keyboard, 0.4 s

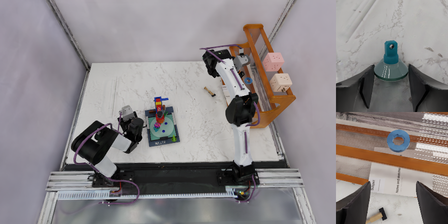R 342 748 636, 86 44 26, 26 7 -96, 63. L -236 916 484, -42 29 86, 90 0 44, 47. Camera 953, -1 87 50, 100 1 0

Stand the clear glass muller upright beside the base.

R> d1 L> r1 s1 x45
